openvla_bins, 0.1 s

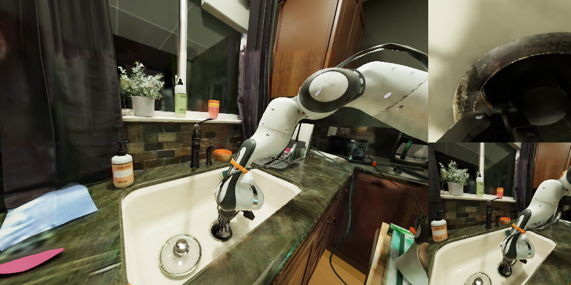R 25 435 613, -28 94 17, 12 21 -97, 35. Camera 305, 6 -98 -21

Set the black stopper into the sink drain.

127 126 128 128 128 128 1
